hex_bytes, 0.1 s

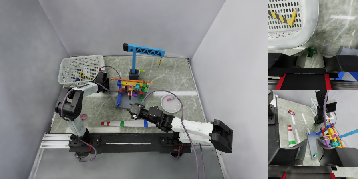R -9 768 318, -88 17 45, 34 -44 83, 36. L -217 924 545, -5 81 59, 100 0 8, 42. Camera 952, 2 86 50, 100 -2 0

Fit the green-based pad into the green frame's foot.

80080080080080080092A7E97FB8027E082183384B
